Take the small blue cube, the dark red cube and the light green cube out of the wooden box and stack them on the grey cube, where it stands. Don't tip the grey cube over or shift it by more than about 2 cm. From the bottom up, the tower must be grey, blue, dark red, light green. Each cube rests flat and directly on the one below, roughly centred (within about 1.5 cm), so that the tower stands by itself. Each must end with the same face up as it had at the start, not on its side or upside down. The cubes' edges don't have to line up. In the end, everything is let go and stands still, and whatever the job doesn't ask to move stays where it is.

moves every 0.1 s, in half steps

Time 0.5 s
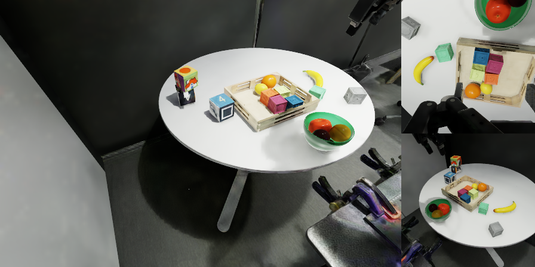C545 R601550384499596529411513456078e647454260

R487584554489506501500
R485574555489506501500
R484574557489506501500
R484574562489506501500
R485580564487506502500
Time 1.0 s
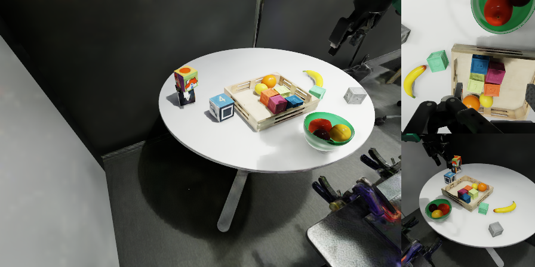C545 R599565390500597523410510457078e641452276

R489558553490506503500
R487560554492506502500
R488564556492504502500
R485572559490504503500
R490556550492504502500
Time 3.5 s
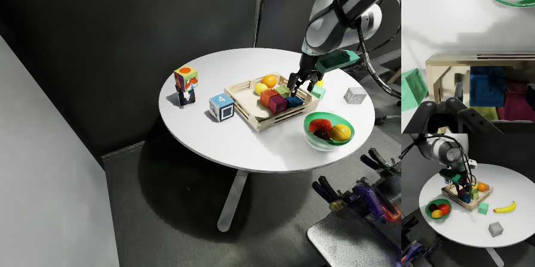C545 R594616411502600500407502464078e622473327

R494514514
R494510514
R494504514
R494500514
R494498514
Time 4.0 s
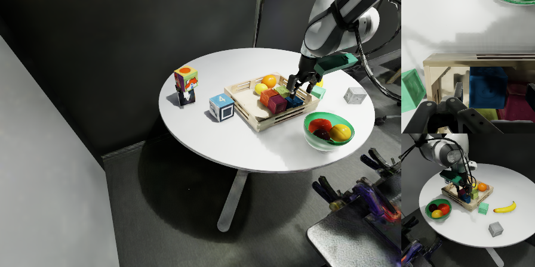C545 R593618411502600501407502463078e622475328

R497498513
R499500507
hold
hold
hold
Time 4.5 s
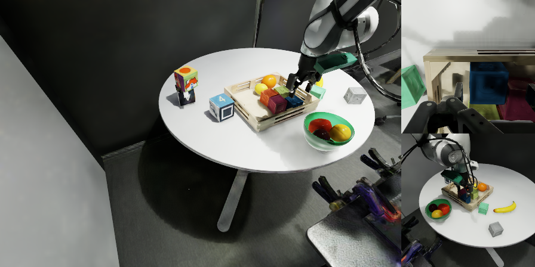C545 R593618413500600501407500463078e622476329

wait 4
R501518502
R502536504498498501500
R502550504
R501556506
R499552507
R498542505
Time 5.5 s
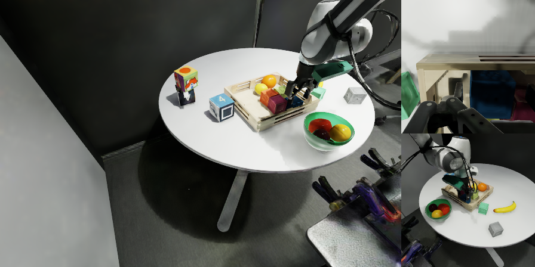C545 R594626412500600499407500462078e621479333

R496530506
R496522506
R498520505
R498520505
R497520504
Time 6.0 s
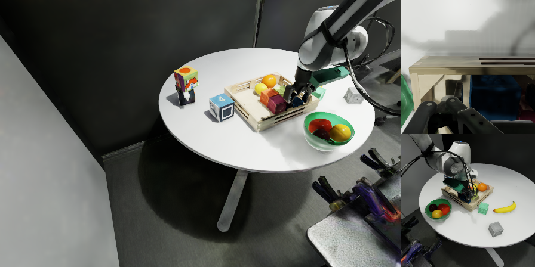C545 R593630413500600499407500462078e620482335

R497522504
R499516503
R500510504
R500504504
R500500504
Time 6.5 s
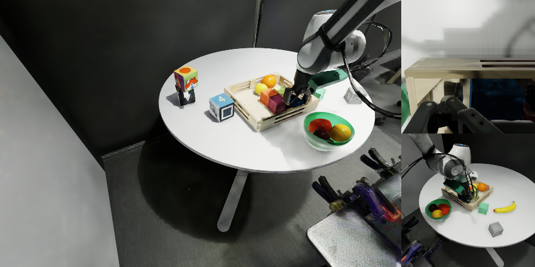C545 R593633413500600499407500462078e620484336

hold
hold
R498502501502500499460
R498502501502500499460
R500502500500500500460
R499500498500500500460
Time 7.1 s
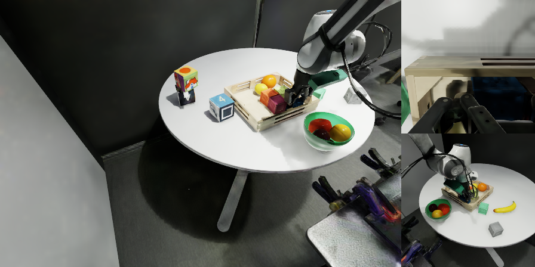C545 R593633413500600500407500462051e620484336

R499500498500500500460
R499500498500500500460
R499500498500500500460
R499500498500500500460
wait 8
R502490499
R503480501
R505460502
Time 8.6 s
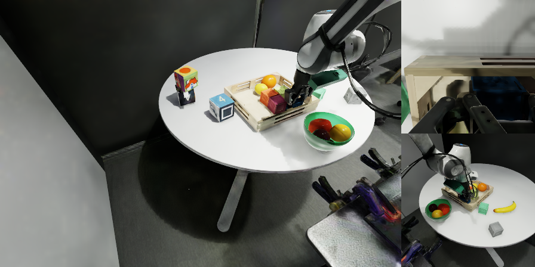C545 R593632413500600500407500462049e620483336

R508440503
R510412502
R513392495
R519372488
R523360484
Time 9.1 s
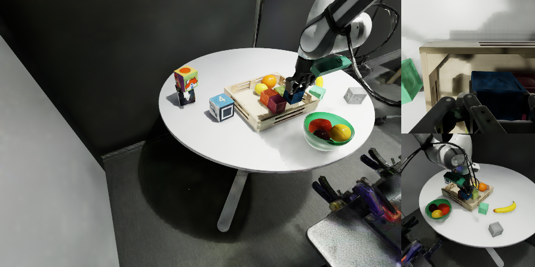C545 R592619416499600502407500462049e622478331

R550378483
R575400484
R594424486
R605452487
R609470489
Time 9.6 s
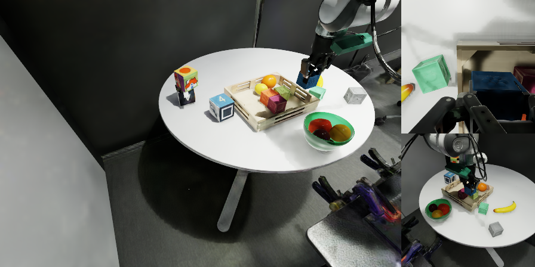C545 R604605418499600502407500462049e628470324

R607482490
R579486487
R576486490
R579486491
R590486497
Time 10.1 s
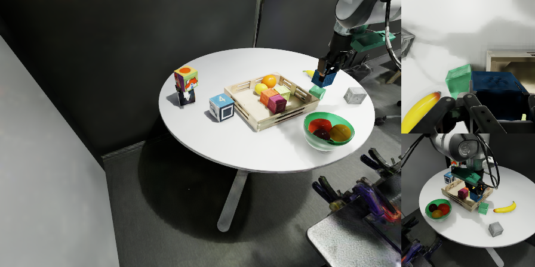C545 R620605419500600501407500462049e633469325

R575486493
R578488494
R580490495
R589492499
R572492497
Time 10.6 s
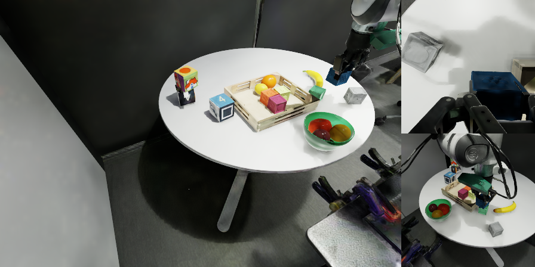C545 R633605421500600501407500462049e637469325

R576494499
R579496505
R590500508
R569500507
R572508513
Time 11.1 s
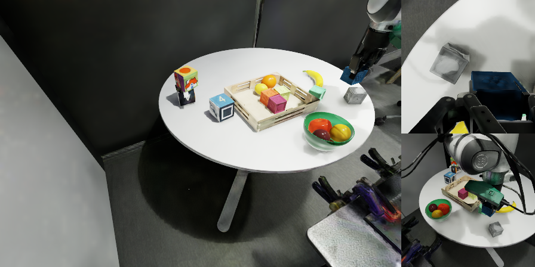C545 R648606421500600501407500462049e642470326

R573516516
R570518518
R567530517
R557536518
R545538518
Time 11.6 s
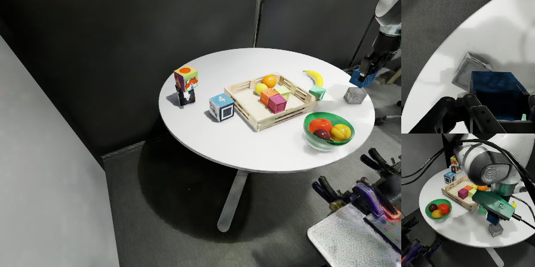C545 R659610422500600500407500462049e645473329

R531528518
R523526515
R517522516
R516520514
R515518512
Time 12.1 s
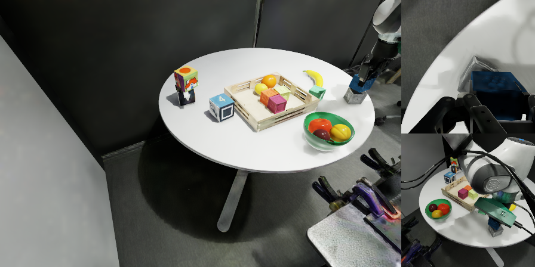C545 R662616422500600500407500462049e647476333

R515514512
R513514512
R513514512
R511514512
R510510511
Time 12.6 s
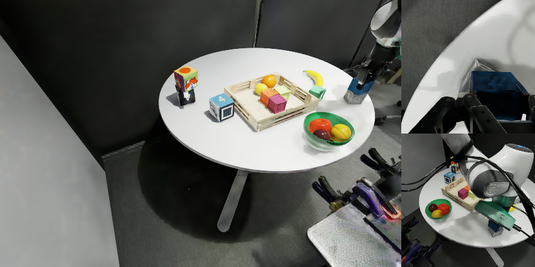C545 R663620423500600500407500462049e647478335

R510504511
R510498511
R510496511
R510496511
R509498509
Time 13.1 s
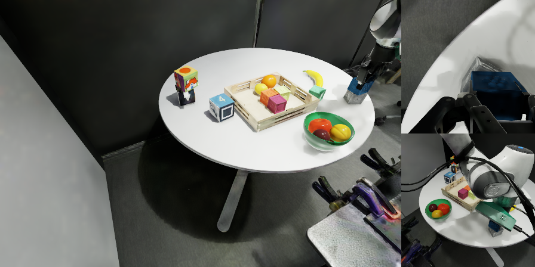C545 R663620424500600500407500462049e647479335

R507500505
R505500502
hold
hold
hold
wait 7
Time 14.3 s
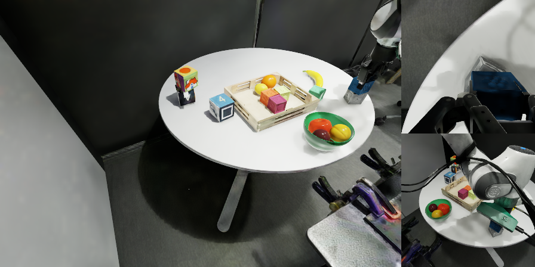C545 R664620424500600500407500462049e648479336

hold
R497500499
R497504499
R497504499500500500529
R497504499500500500529
R497504499500500500529
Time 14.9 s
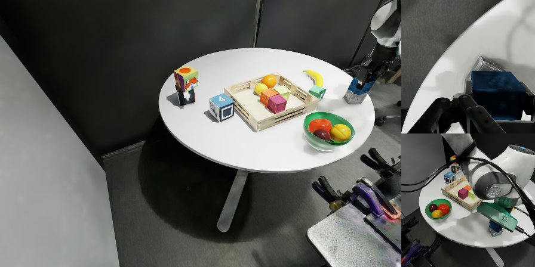C545 R664620424499600500407500462062e647479336

R497504499500500500520
R497504499500500500511
hold
hold
hold
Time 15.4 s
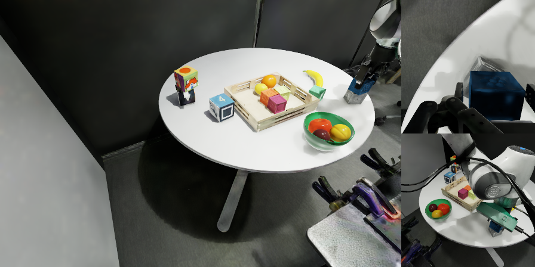C545 R664621424499600500407499462077e647479336

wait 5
R503484501
R501470502
R501442502
R499418498
R471402492
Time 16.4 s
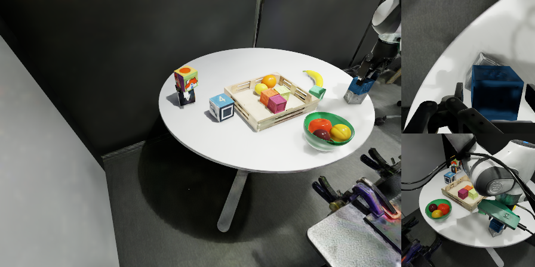C545 R664616425499600501407500462077e647477334

R444398488
R418422481497502499500
R404450475
R401474470496504497500
R434488468498504496500
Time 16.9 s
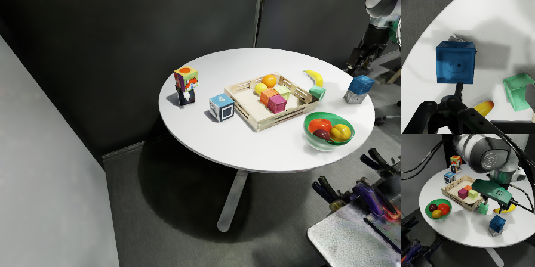C545 R650605426498600501408499462077e642472329

R438492471498504496500
R437492474498506496500
R423492477500506496500
R440490479
R435492479
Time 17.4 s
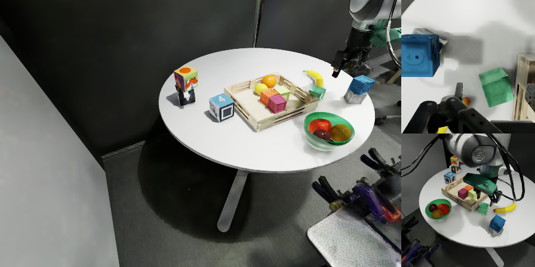C545 R634606424498600500407498464077e637472328

R434494480
R424496478
R443496482
R440500484
R436502485503504496500
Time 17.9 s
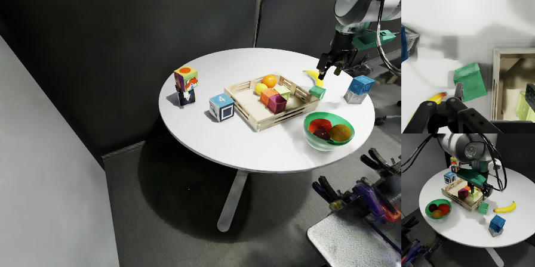C545 R620606422498600499407498464077e632472328

R424506487503504496500
R441506490
R437512492
R435514495503504496500
R424518496503504496500
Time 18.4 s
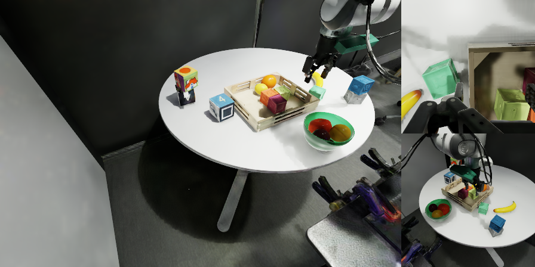C545 R608607420498600499406498465077e628472327

R440514501503504496500
R436514506504504495500
R432516508504504495500
R420518507504504495500
R414524508
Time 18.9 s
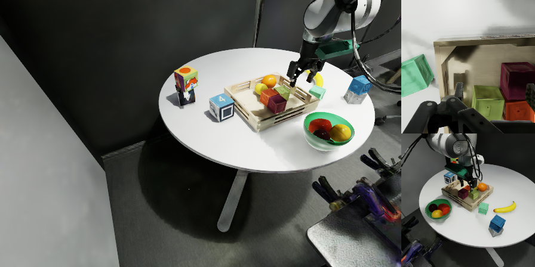C545 R592610418499600499406498467077e623474328

R419526508
R433526510
R457520513
R469520514
R476520515
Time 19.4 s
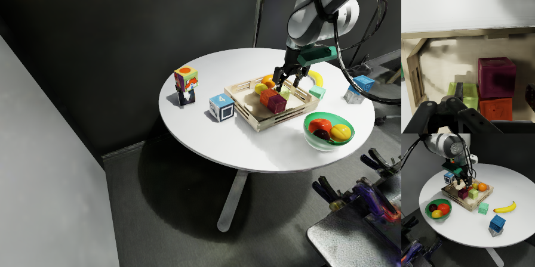C545 R581614417499600499406499467077e618478330

R475520513
R477518512
R479516511
R485512510
R489512510
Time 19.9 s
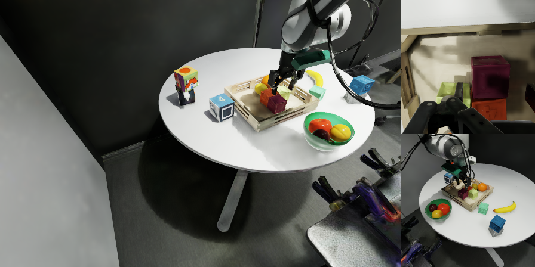C545 R577617418499600499406499467077e616480331

R492514511
R492518511
R492516511
R494512510
R494506510
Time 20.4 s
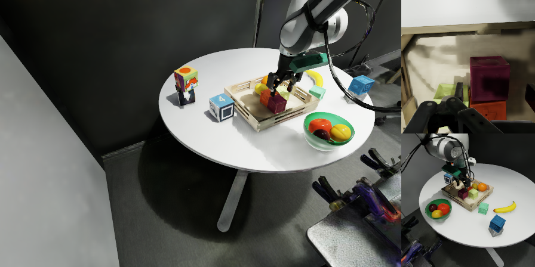C545 R577619418499600499406499467077e615482332

R496502509
R496500509
R496500509
R496502506
R498502505
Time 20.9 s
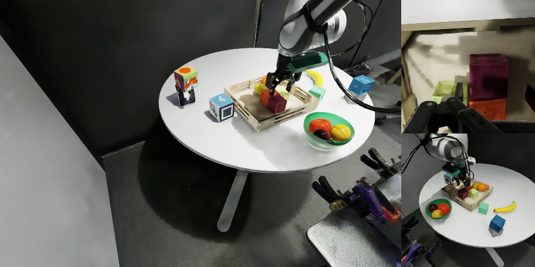C545 R576619418500600500405500467077e615482333

R502502504
R504502503
hold
hold
hold
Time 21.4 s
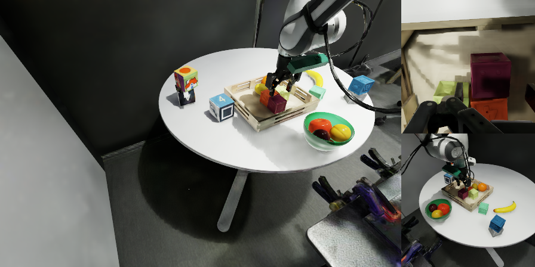C545 R576620419500600501405501468077e615483333

hold
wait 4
R498516501500496500500
R497532504500492500500
R497546504498492501500
R499550503498494501500
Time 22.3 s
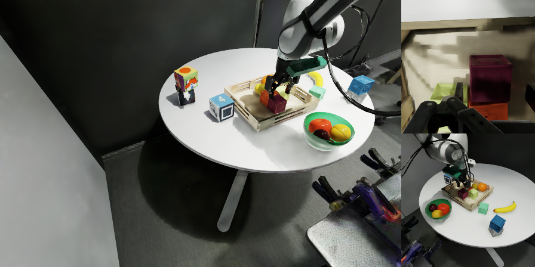C545 R576623419500600500406500466077e615484334

R500546504
R498538505
R498526505
R498520505
R498518505
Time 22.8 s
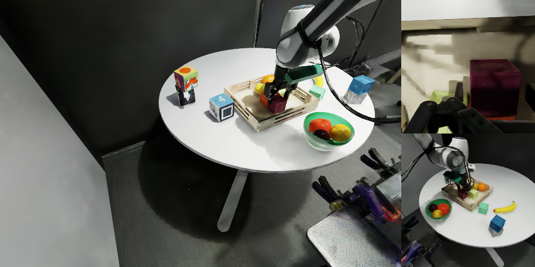C545 R576630419500600500406500466077e614488337

R500518504
R500520504
R499518503
R499512503
R499506503
